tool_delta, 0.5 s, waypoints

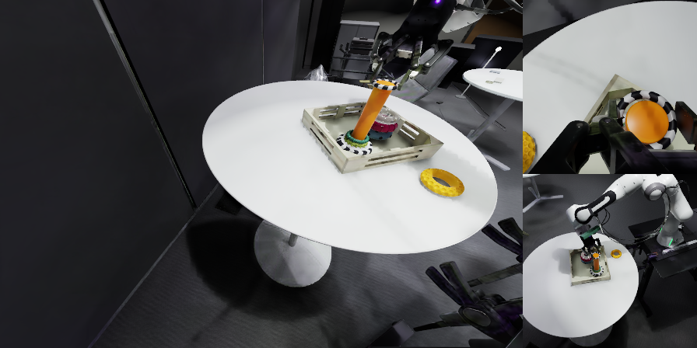R 286 147 438, -47 75 -48, -70 1 71, 58. Camera 350, 1 72 69, 100 -1 0

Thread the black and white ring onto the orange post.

R495504506500501500460
